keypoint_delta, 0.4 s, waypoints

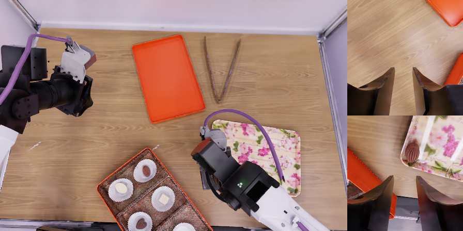R 117 665 22, -5 96 26, 98 0 17, 36. L -235 555 217, 29 82 49, 86 1 -51, 29. Camera 752, 0 96 29, 100 0 0

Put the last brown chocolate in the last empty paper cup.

R514525506500499510510499505 L500500500496500502504500498
